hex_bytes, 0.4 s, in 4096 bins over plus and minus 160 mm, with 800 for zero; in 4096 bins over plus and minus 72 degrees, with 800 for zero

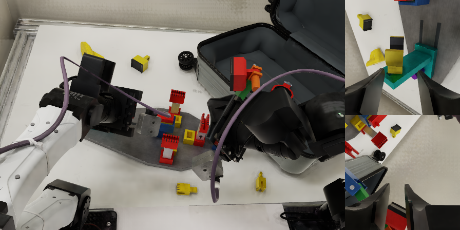R 145 461 413, -58 58 58, -65 -75 10, 22. L -65 573 492, 40 69 60, -10 68 -72, 47. Camera 710, 10 76 64, 99 -13 0

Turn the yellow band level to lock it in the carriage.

800800800800800800BFA6EA7E161E833772716733
